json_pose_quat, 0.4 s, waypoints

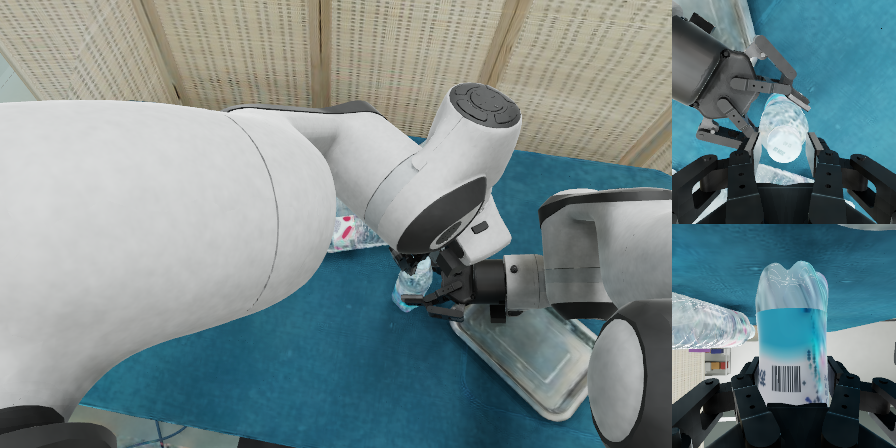R 481 -47 85, -11 95 -30, -99 -12 0, 52. L 481 -52 178, -1 0 -100, -67 74 1, 39. Camera 158 12 796, 49 12 -86, 24 -97 0
{"right": {"position": [0.481, -0.047, 0.085], "rotation": [0.392, -0.602, 0.536, 0.444], "gripper": 0.052}, "left": {"position": [0.481, -0.052, 0.178], "rotation": [0.005, 0.361, -0.933, -0.003], "gripper": 0.039}}

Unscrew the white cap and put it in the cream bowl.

{"right": {"position": [0.481, -0.048, 0.085], "rotation": [0.392, -0.602, 0.537, 0.443], "gripper": 0.013}, "left": {"position": [0.482, -0.051, 0.178], "rotation": [0.003, 0.362, -0.932, -0.002], "gripper": 0.000}}
